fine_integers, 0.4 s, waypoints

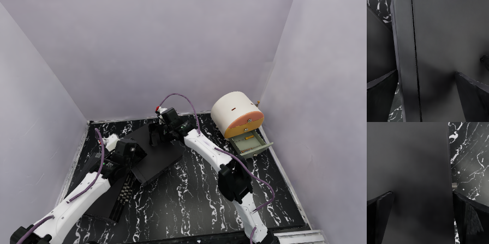R 457 76 171, 47 60 -64, 51 -78 -36, 84. L 360 188 175, 73 17 -66, 49 -80 33, 86. Camera -48 -33 873, 65 -2 -76, -7 -100 -3
45738,7579,17089,-23875,-5075,-8748,8386,35993,18845,17518,26127,9442,12545,8600

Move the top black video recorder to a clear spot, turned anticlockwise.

45249,7973,19693,-23292,-5224,-8789,8236,37766,17781,20100,24843,9434,13373,8422
